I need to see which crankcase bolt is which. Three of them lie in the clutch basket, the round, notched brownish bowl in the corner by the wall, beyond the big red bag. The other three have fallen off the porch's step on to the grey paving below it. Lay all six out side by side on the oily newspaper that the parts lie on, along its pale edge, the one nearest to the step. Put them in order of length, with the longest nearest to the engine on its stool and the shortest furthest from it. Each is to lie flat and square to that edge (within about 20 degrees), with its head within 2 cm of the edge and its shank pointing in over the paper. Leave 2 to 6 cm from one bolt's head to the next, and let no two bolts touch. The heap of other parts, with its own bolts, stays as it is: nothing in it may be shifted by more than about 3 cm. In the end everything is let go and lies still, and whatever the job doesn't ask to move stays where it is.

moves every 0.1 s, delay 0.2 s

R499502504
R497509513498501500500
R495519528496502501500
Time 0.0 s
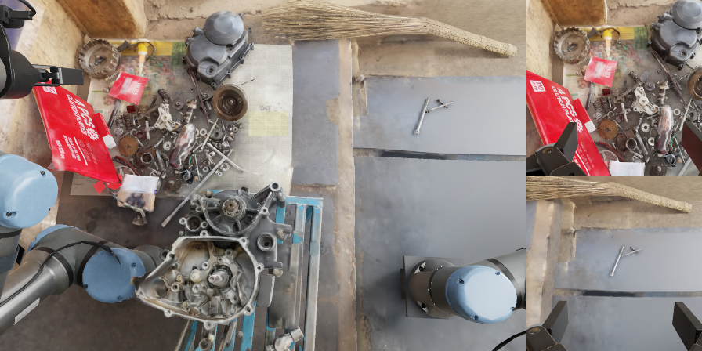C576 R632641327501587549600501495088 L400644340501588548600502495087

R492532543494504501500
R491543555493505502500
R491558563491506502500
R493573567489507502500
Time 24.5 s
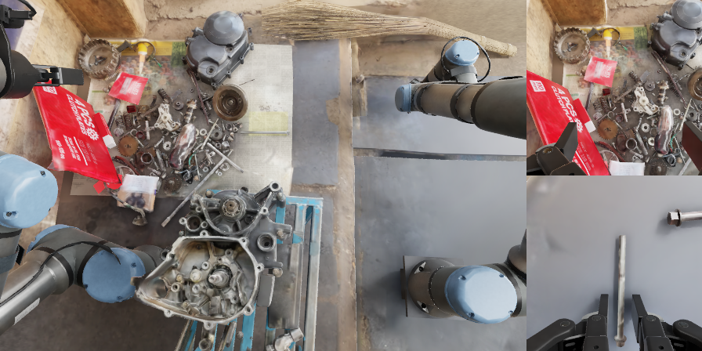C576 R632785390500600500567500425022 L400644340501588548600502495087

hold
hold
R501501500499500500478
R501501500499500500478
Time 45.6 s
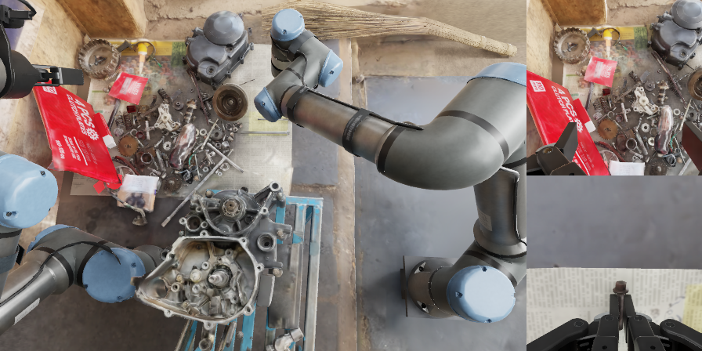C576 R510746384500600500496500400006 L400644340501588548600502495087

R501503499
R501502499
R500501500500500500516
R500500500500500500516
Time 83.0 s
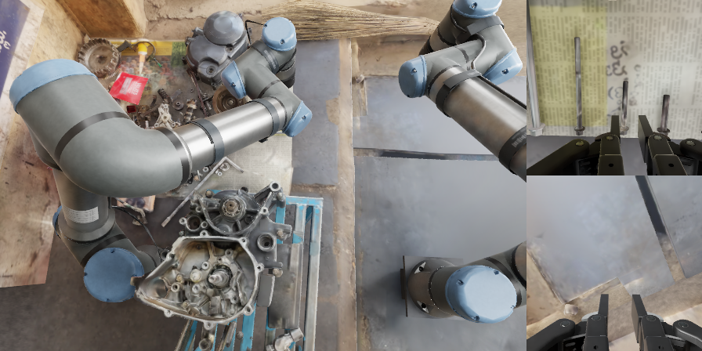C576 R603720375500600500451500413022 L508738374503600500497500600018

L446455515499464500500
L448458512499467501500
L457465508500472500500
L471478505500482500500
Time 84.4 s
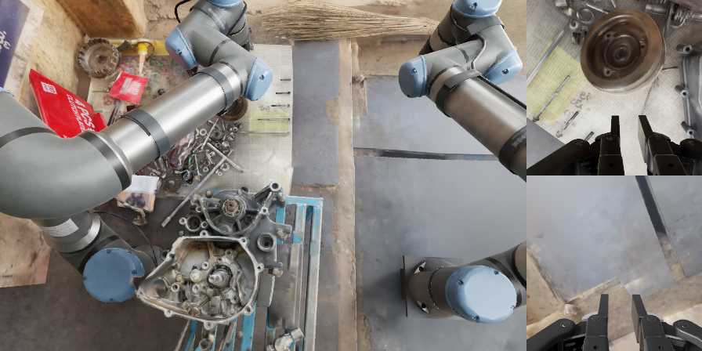C576 R603720375500600500451500413022 L480715383503600501437501578018

L466505526499475500500
L459506528499471500500
L453506530499467501500
L447506532499464501500
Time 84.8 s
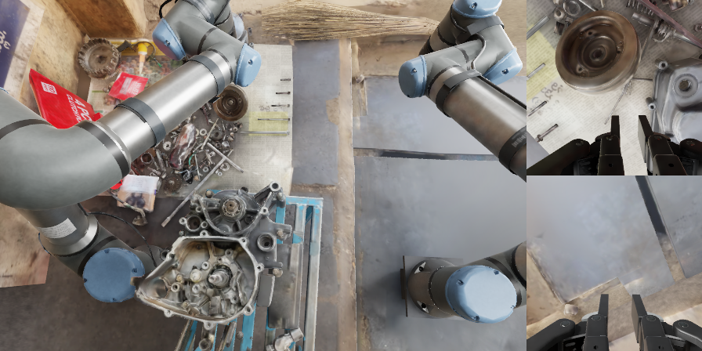C576 R603720375500600500451500413022 L470716390503600501419502559018

L442507532499462501500
L437508532499460500500
L432509530499458500500
L428509529499457500500
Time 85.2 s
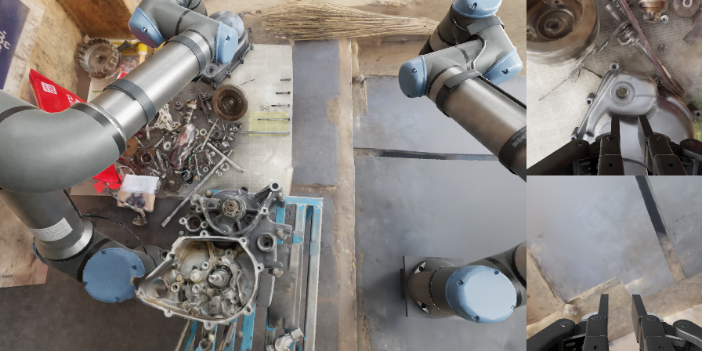C576 R603720375500600500451500413022 L451718402502600501402501517018

L426510525499456500500
L424509523499456500500
L423510518499456500500
L422510515499457500500
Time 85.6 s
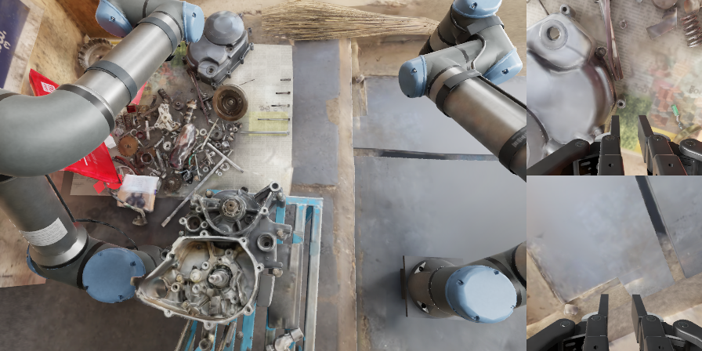C576 R603720375500600500451500413022 L425720412501600501407502464018

L423510511499459500500
L425510509499460500500
L429510505499463501500
L434510502499465501500
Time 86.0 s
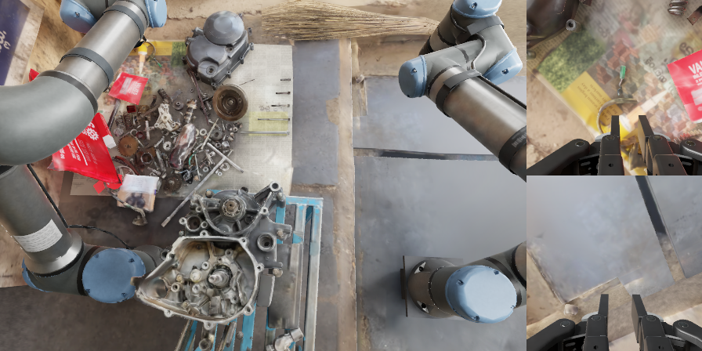C576 R603720375500600500451500413022 L398723418501600501438501422018

L439509499499468500500
L446508498499471500500
L454507497499476500500
L463506497499481500500
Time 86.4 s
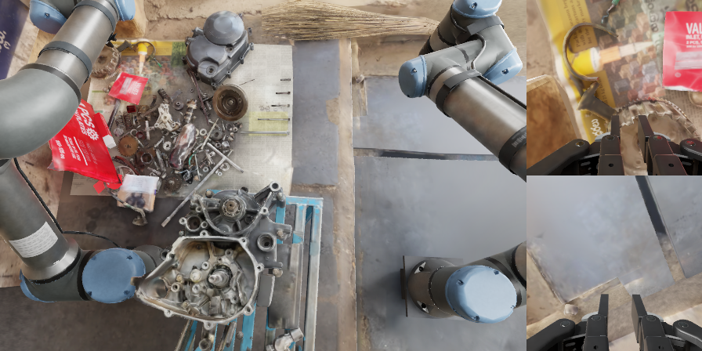C576 R603720375500600500451500413022 L374726419500600500476500403018

L472505496500486500500
L483504497500491500500
L493503499500496500500
L497502500
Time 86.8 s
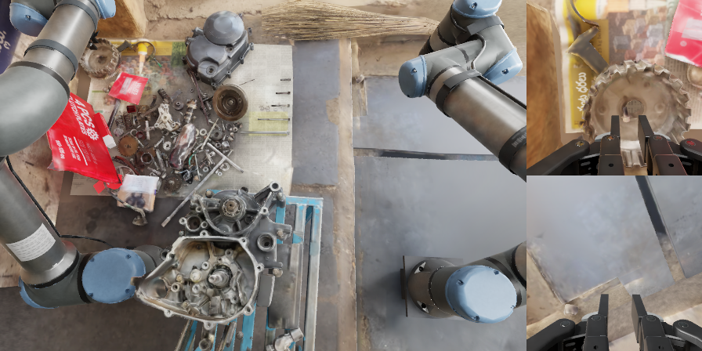C576 R603720375500600500451500413022 L362727418500600500499500400018

L499502500
L499502499
L500502499
L500502499
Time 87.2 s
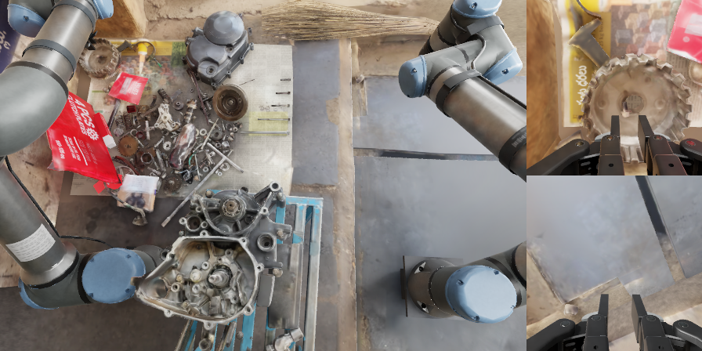C576 R603720375500600500451500413022 L361728418500600500501500400018

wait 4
L498511500501497500500
L493530501503491500500
L491538500504489500500
L494525500503492500500
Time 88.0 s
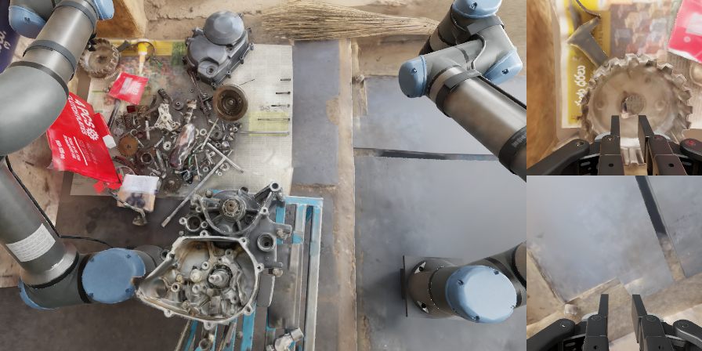C576 R603720375500600500451500413022 L360730418500600501504501400018

L498508500
hold
hold
hold
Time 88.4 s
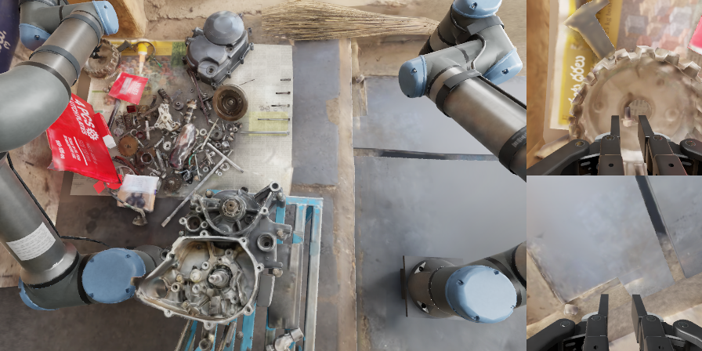C576 R603720375500600500451500413022 L358738418500600504512504401018

L500501500
L500502500
L500508500
L500513500
L500512500
L500507500
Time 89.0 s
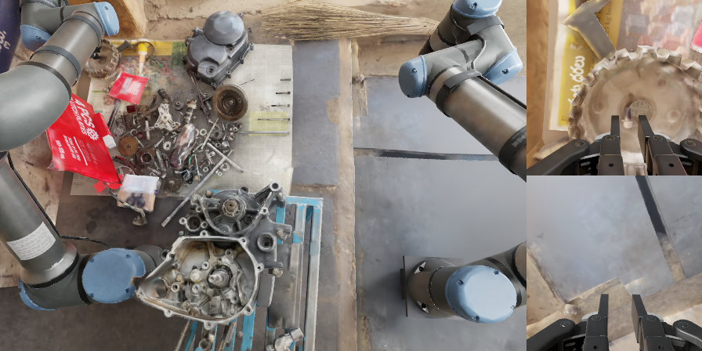C576 R603720375500600500451500413022 L358740418500600504512504401018

L500502500
hold
hold
L500500500500500500482
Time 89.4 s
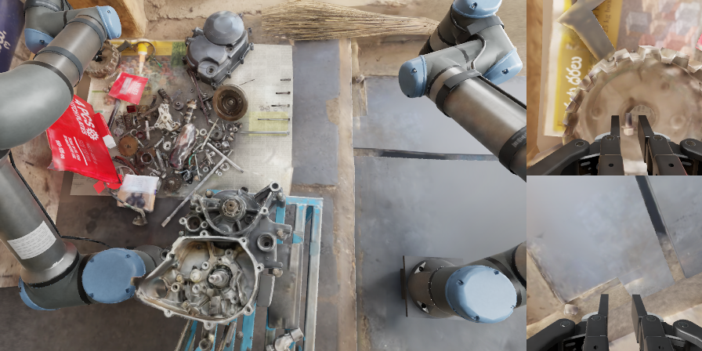C576 R603720375500600500451500413022 L358742418500600504512504401018

L500500500500500500482
L500500500500500500483
L500500500500500500488
L500500500500500500488
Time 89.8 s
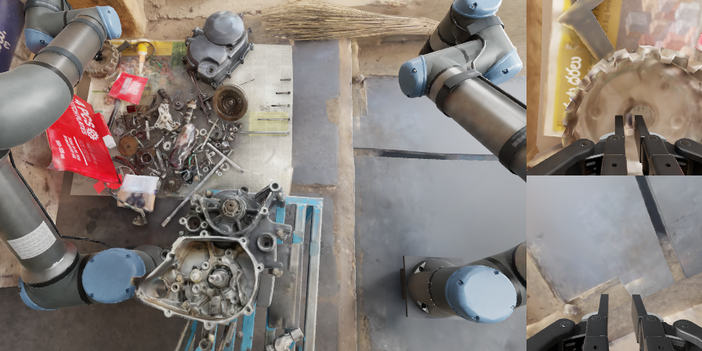C576 R603720375500600500451500413022 L358742418500600504512504401012

L500500500500500500488
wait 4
L501494500
L502488500
L503483501
L504480502
L504481501
L504481501
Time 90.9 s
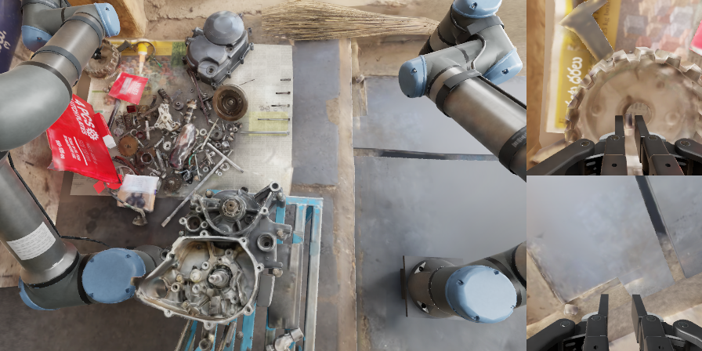C576 R603720375500600500451500413022 L359739417500600503512503401011

L503481501
L503481502
L503480501
L504481501
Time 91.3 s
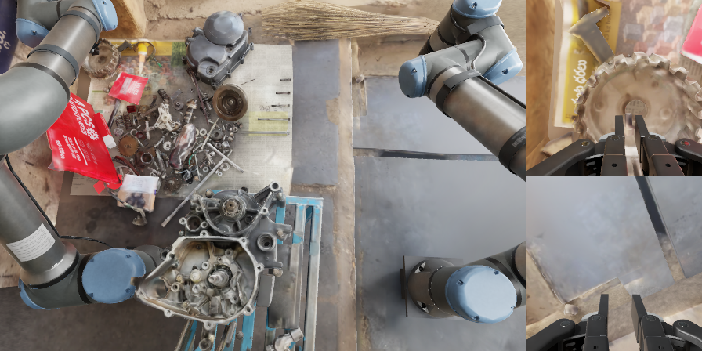C576 R603720375500600500451500413022 L360733417500600503512503401011

L503487501
L502493501
L501497501
L501498501
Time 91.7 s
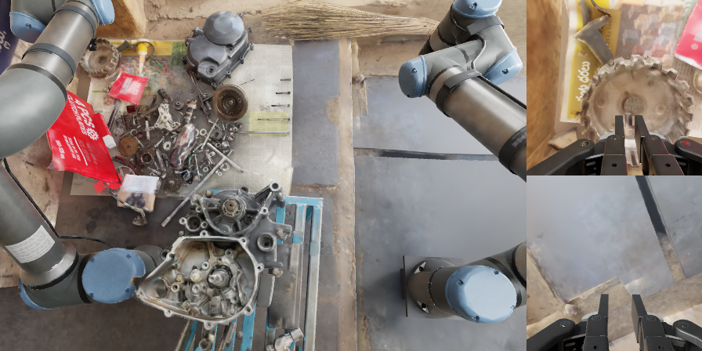C576 R603720375500600500451500413022 L361729417500600503512503401011

L500498501
L500498501
L500498501
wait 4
L503498500500502500490
L513495501500507500490
L527489503500514500490
L541485504500522500490
L553480503499528501490
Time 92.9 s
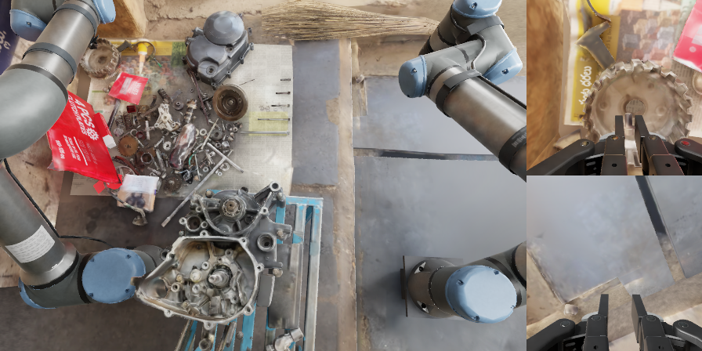C576 R603720375500600500451500413022 L363727418500600504507504400011

L563476501499534501490
L572472498499538501490
L577469495500541501490
L582469491500543501490
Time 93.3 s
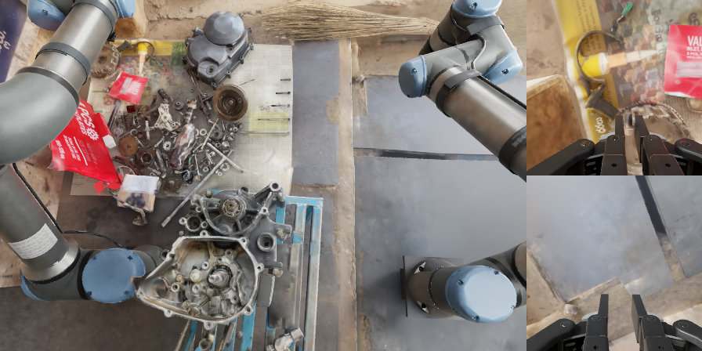C576 R603720375500600500451500413022 L383719419500600503471503404011

L582468486500545501490
L581468482499546501490
L579469478499546501490
L574471476499544501490
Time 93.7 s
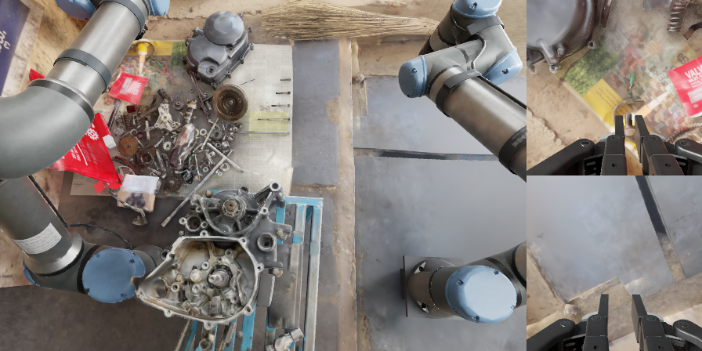C576 R603720375500600500451500413022 L412707416501600503426502433011

L567472474500541501490
L559476473500537501490
L551479474500532501490
L541484478499527501490
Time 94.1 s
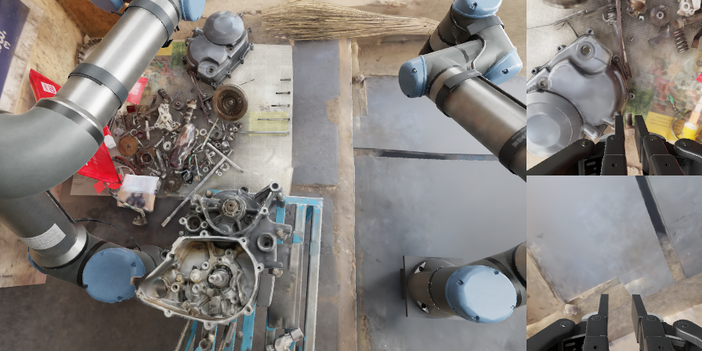C576 R603720375500600500451500413022 L438696407501600502402501481011

L530488483499520500490
L518493489500512500490
L508496495500505500490
L502500498
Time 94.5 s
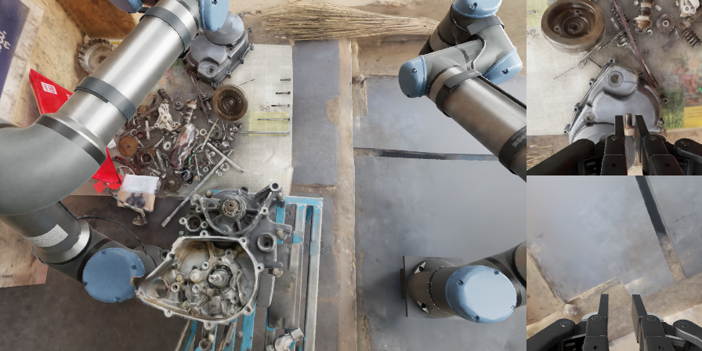C576 R603720375500600500451500413022 L452691400500600501401500513011

hold
L500502500
L500502500
L500502500
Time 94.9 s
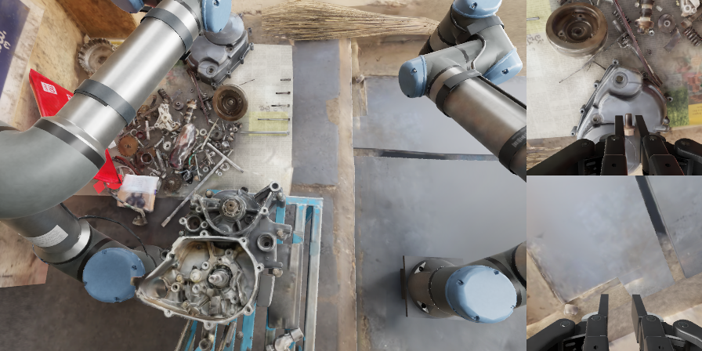C576 R603720375500600500451500413022 L453690399500600501401500516011

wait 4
L502502501500502500490
L510507505500507500490
L522515509500514500490
L535523514500521500490
L545531516500528500490
L554538517500533500490
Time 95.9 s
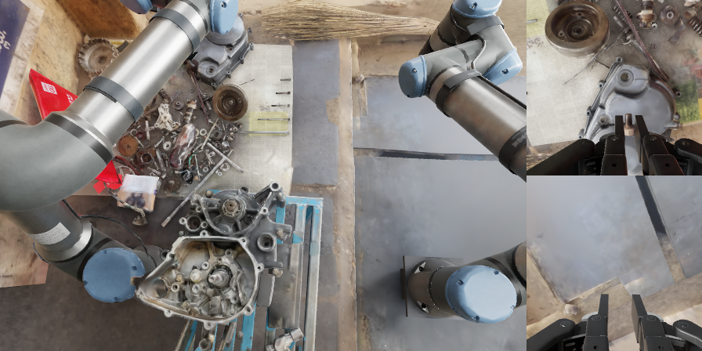C576 R603720375500600500451500413022 L458694401500600501404500526011

L560543516500537500490
L564547514500539500490
L565551510500540501490
L565553506500540501490
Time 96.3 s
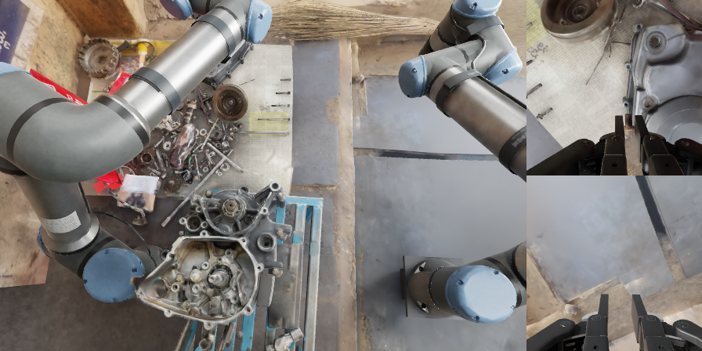C576 R603720375500600500451500413022 L477708406500600501422500563011

L562553503500538501490
L558550501499536500490
L551546498499532500490
L543538496500527500490
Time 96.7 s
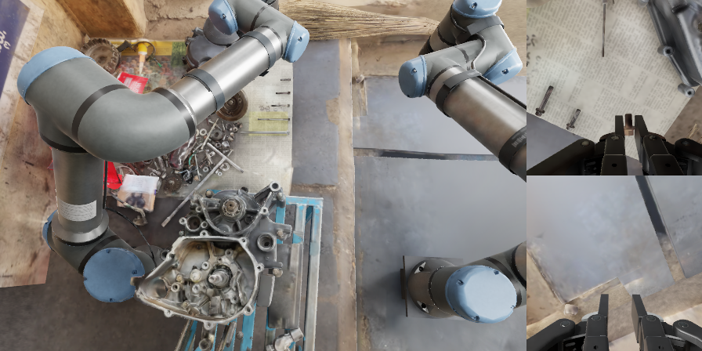C576 R603720375500600500451500413022 L500727408500600500461499592011

L532530496500520500490
L520518498500513500490
L509508499500506500490
L503501500
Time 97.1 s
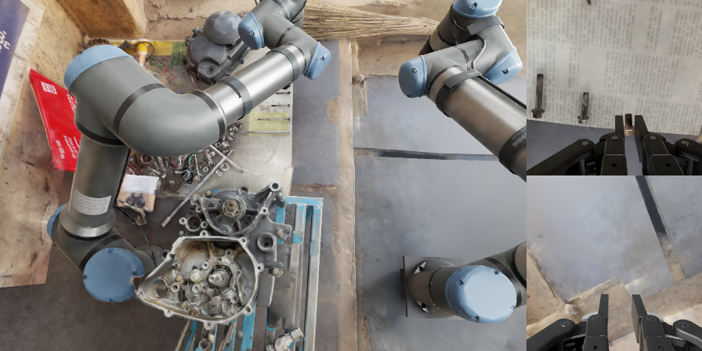C576 R603720375500600500451500413022 L514740407499600500492500600011

hold
hold
hold
hold
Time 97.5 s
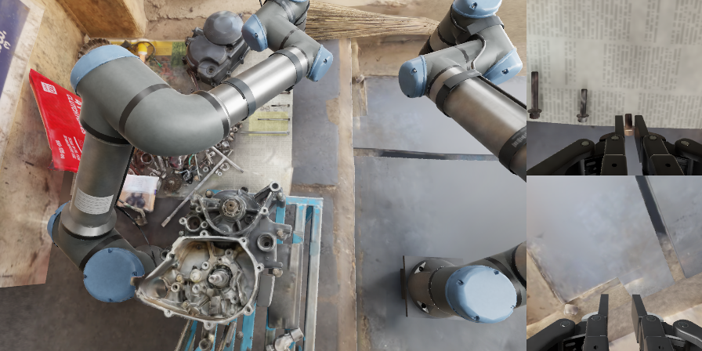C576 R603720375500600500451500413022 L515742407499600500496500600011

L500504500
L500508500
L499512500
L499512500
L499511499
L499509500
L499507499
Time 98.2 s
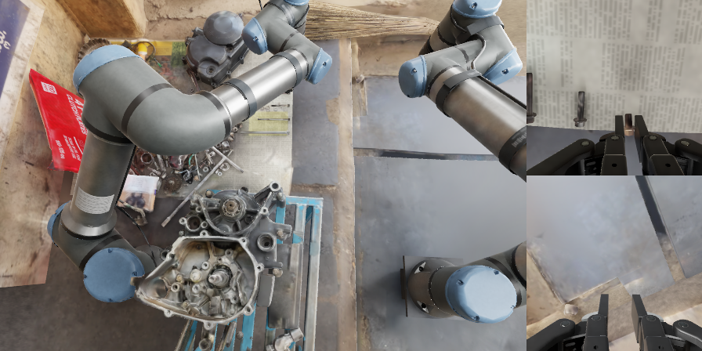C576 R603720375500600500451500413022 L516745407500600500496500600011

L499505500
L499503500
L499503500
L499501500500500500514
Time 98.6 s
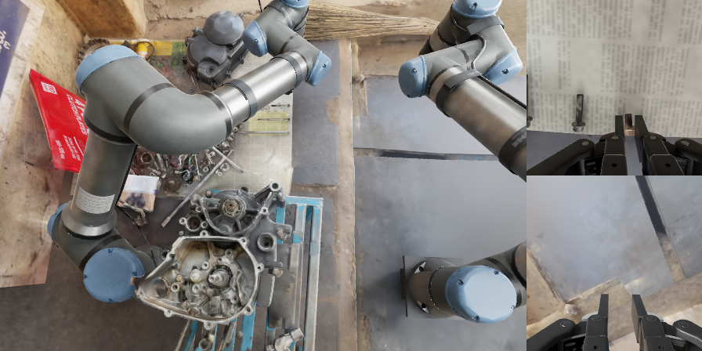C576 R603720375500600500451500413022 L515746407500600500496500600011

L499501500500500500508
L499494500500500500508
L499488500
L500483500
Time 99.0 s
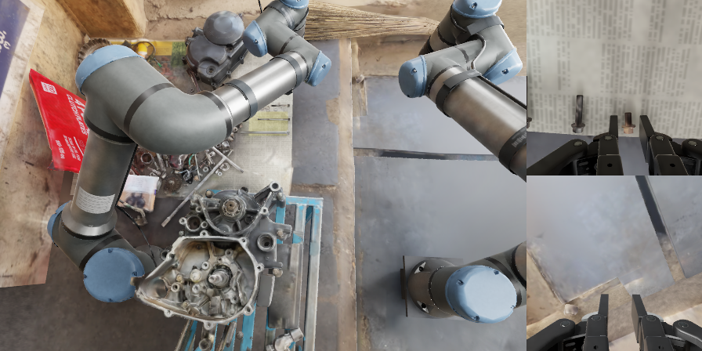C576 R603720375500600500451500413022 L515747407500600500496500600020

L500482501
L500488501
L500493500
L500498500
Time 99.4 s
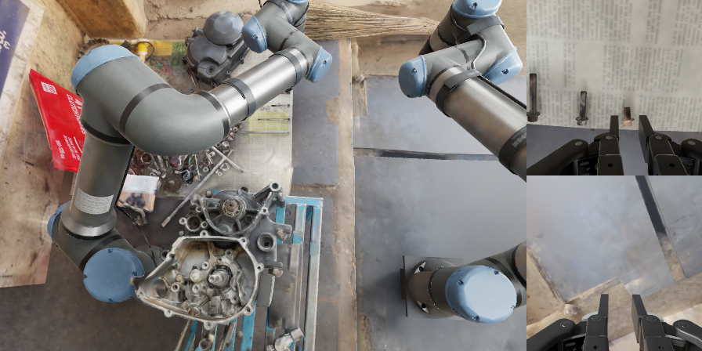C576 R603720375500600500451500413022 L515742407499600500496500600019

L501498500
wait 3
L499487496
L496457484
L490423468
L484403456
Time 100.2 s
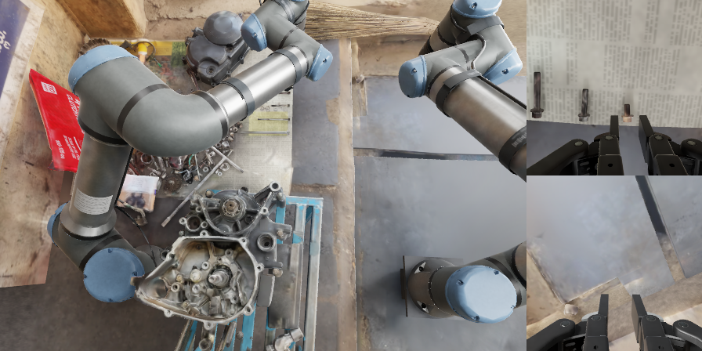C576 R603720375500600500451500413022 L515738406500600500496500600019

L480409454
L483436465
L491470482
L498493495
